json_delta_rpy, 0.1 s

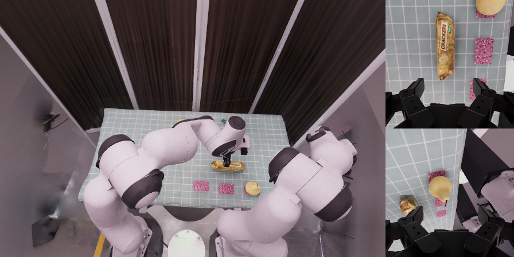R 295 -460 168, -28 65 -70, -95 -7 32, 85. L 374 -169 183, 0 0 -100, -100 -6 0, 75. Camera -94 -30 1222, 51 3 -86, 10 -99 2

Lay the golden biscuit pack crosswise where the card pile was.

{"left": {"position": {"x": 0.0, "y": -0.3, "z": 0.4}, "grip": 0.89}}
